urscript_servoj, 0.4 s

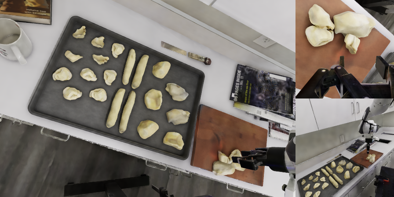R joints -23 16 -26 -129 21 132 -79, 347 -351 127, 1 22 -98, -23 95 21, 57. Camera 449 200 724, 19 -32 -93, -7 -95 32
servoj([-0.3946, 0.2746, -0.4535, -2.2553, 0.3670, 2.3071, -1.3746])
rq_move(89)

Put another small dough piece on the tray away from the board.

servoj([-0.4109, 0.2893, -0.4557, -2.2447, 0.3653, 2.3033, -1.4164])
rq_move(91)
